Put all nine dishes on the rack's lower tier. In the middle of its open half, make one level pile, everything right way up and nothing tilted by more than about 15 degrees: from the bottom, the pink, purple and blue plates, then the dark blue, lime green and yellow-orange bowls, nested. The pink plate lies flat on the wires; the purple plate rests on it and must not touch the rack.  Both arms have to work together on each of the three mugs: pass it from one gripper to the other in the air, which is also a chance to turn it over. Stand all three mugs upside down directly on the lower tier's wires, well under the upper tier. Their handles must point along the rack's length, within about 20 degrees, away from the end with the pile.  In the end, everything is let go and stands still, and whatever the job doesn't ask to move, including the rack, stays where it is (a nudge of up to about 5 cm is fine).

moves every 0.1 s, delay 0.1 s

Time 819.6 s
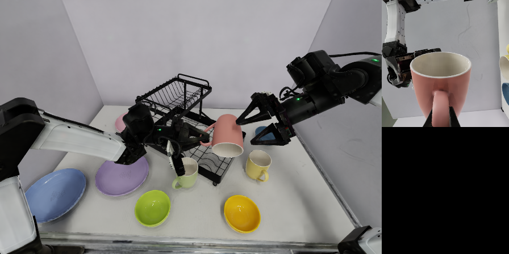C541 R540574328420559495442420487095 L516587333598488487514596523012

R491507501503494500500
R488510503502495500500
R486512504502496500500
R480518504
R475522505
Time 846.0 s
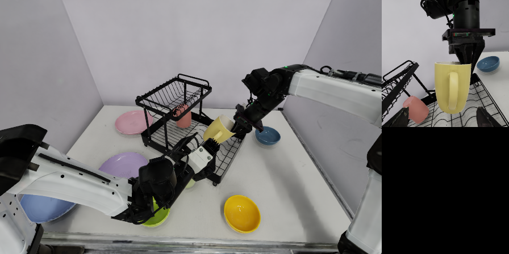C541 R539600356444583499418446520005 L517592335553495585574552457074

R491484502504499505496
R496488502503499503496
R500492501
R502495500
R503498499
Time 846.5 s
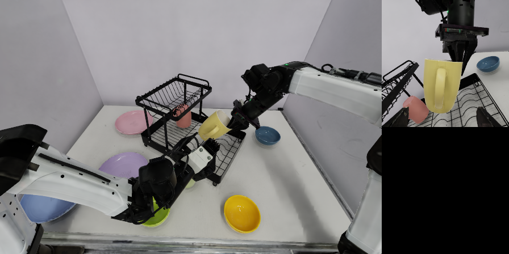C541 R536597357440580500421441517005 L517592335553495585574552457074

R503498499
R503498499
R503498499
R503499499
R503499499
R503501499
R502502499
R502503499
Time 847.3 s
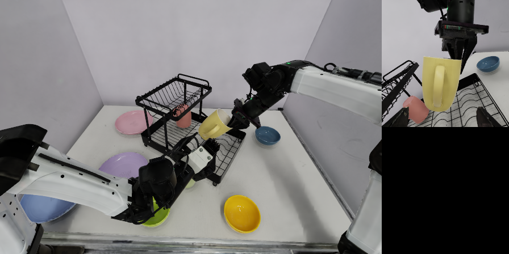C541 R536596357440580501421440516005 L517592335553495585574552457074

R502503499
R502503499 L503497505500501503500
R502503499 L506495510500501505500
R501503500 L511490518499502508500
R501503500 L514486524499503510500
R501502500 L517489526499503508500
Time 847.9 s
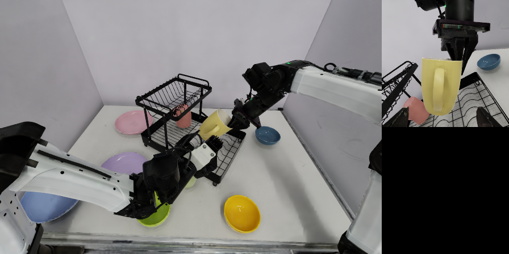C541 R537596356440580500421441516005 L519591338553498585572555457074

R501502500 L518494524500503506500
R501502500 L516499518500503504500
R501502500 L514506513499503504500
R501502500 L509507508499503504500
R501502501 L506502505500502502500
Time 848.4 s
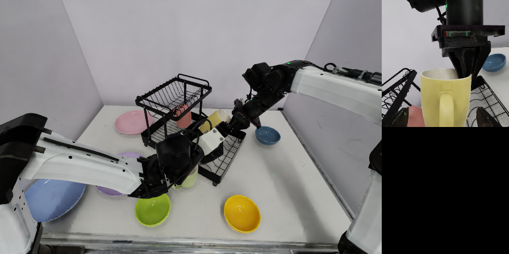C541 R537596356440580500421441516005 L524590346554502584567559456074

R501502501 L504498503500502500460
R500502500 L503498502500501500460
L502498502500501500460
L502498503500501500464
L501498502500501499470
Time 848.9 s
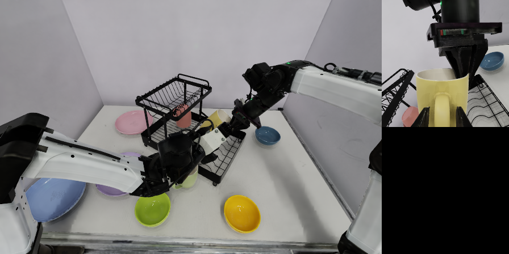C541 R537596356440580501421441516005 L525590346555503584566559455013

L501498502500501499488
L500498502500500499488
L500498502500500499488
L500498502
L500498501
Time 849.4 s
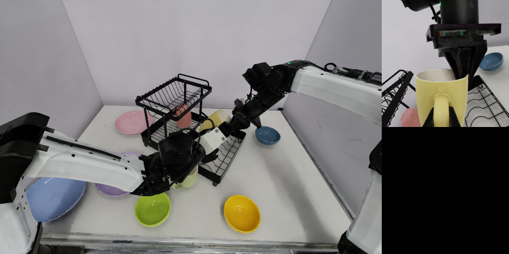C541 R537596357440580501421441517005 L525590346555503583566559454013

R501503499499500499530 L500492501501500498490
R502504498498500499530 L499486501502500496490
R503505498498501498525 L499481501503500494490
R504508497497501497500 L499466498505500489490
R508504497497501497500 L499459496506500486490
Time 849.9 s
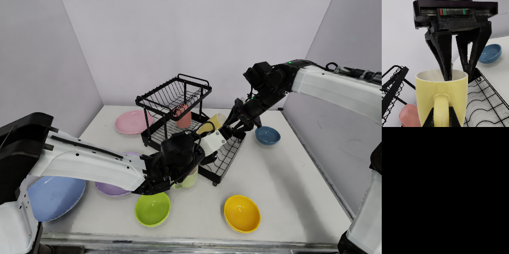C541 R537595357440580501421440516034 L524595348555508583563562453013

R511500497497501497500 L499459496506500486490
R517490497497501497500 L499459496506500486490
R521482495497501497500 L499459496506500486490
R524477496497501497500 L499459496506500486490
R523480494496501497500 L499459496506500486490
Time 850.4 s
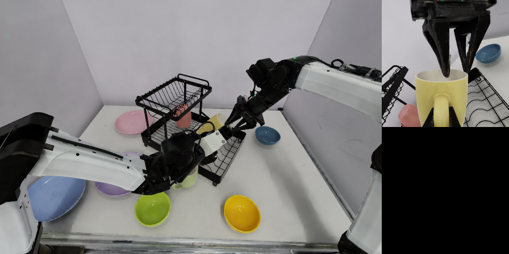C541 R540590357440580503421440515034 L525594348555508583563562453013

R520486492495500496500 L499459496506499486490
R517492491494500496500 L499462496506500487490
R515495491493500496500 L498466497505499489490
R514498493493500497500 L497472498504499491490
R512500494493501497500 L496479499503499494490
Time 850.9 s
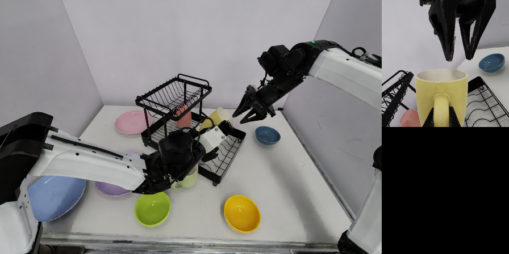C541 R544583356440580503421440514034 L525588348555500583568558455013

R511503495494501497500 L497485498502499497490
R511503496494501497500 L499492499
R510503496494501497500
R509502497494501497500 L502505498
R507505498494501497500 L502509498499501503490
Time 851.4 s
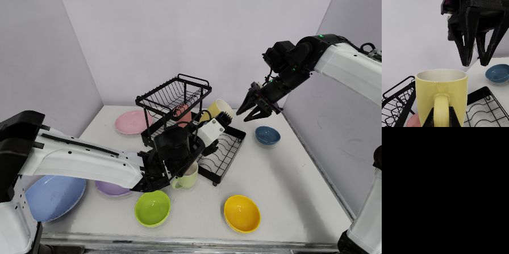C541 R546580356440580503421440514034 L524582348554495584572555458013

R506508497494501497500 L502509498499501503490
R506511498493501497500 L502509498
R506512499493501497500 L502509499
R506512499493501497500 L501508499
R505512500494501497500 L501508500
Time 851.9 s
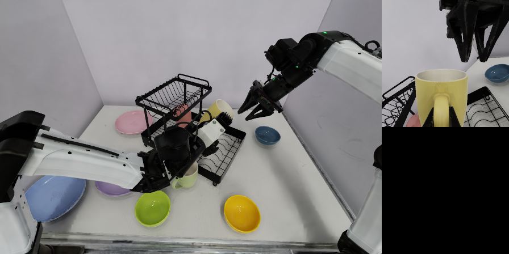C541 R547579355440580502421441515034 L524582348554495584571556458013

R502511500495501498500 L501507500
R500507500497500498500 L501506500
R500503500 L501505500
L501504500
L500504500
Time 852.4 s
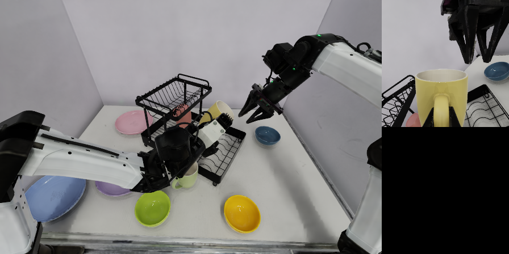C541 R548582355442581499420443518034 L524583348554496584571557457013

L500504500
L501503500
L500503500
L500503500
L500503500
L500503500
L500503500
L500503500
L500503500
L500502500
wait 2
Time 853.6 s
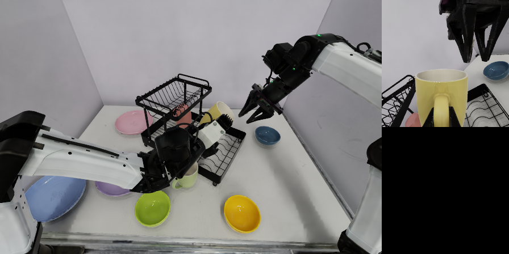C541 R548582355442582499419444518034 L524584348554497584570557457013

hold
R499499500503499501500 L499501500497500498490
R498499500506497501500 L497500500494499497490
R497499499512492502505 L493500500487498493490
R496499496516489502505 L490499499481497490490
R494497494521486503508 L486495498477496487490
R491494495525484504505 L482486497475495483490
R489494496527482504507 L480480497474494481490
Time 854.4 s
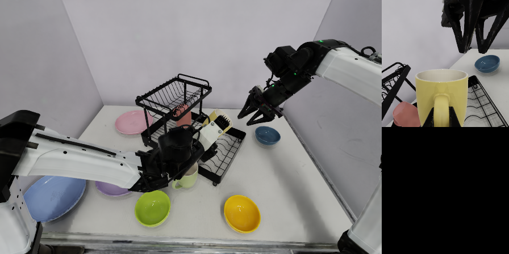C541 R548584354441581504419441501043 L523589346554511583572544447013

R489494498527482504500 L480479497473492480490
R489496500527482504506 L481481498473492481490
R488496499527482504500 L482482498473491481490
R488496498528482504507 L481482498473491481490
R487495497528482505505 L481481498473491481490
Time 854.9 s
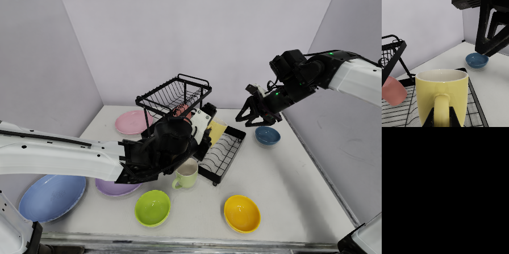C541 R546584353437576514424442469052 L518587344552528581581515443013

R487494497529482505507 L480480498473491481490
R486493497529482505500 L480480498473491481490
R485493497529481506506 L479480498473490481490
R484493496528481506500 L478481500472489482490
R484493495528481506507 L477482500472488482490
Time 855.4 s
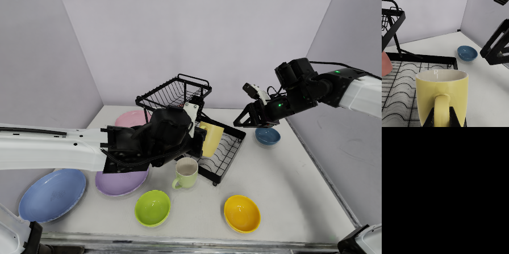C541 R544585352432569523434454441062 L515585341553544572584484448013

R484492494528480507505 L477482499472489482490
R484491492528480507507 L476483498473489483490
R484491491529480507500 L476483497473489483490
R484491491529480507506 L477482496473488483490
R484491490529480507500 L478481495473488483490
